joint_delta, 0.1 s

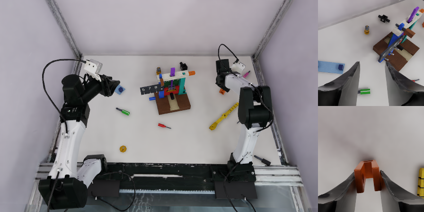R joints 5 115 78 -22 33 41, 470 -332 68, 50 -50 -71, -70 -71 0, 32. L joints 4 54 50 -7 37 1, 319 232 319, 82 -55 -14, -54 -84 11, 35. Camera -185 27 990, 49 1 -87, 1 -100 -1

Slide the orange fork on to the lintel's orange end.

R498489526443481474468 L500500500500500500499
